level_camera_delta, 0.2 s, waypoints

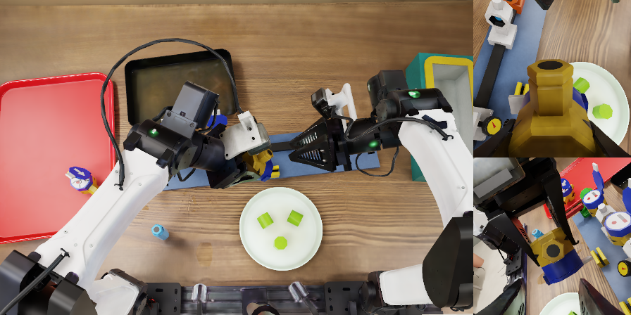R 107 676 236, -94 33 -9, 12 57 82, 38. L 27 716 217, 70 71 2, 27 -24 -93, 44. Camera 906, 0 95 31, 100 0 0

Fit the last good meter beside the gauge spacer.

R483506500501500500501 L500500500500500500488
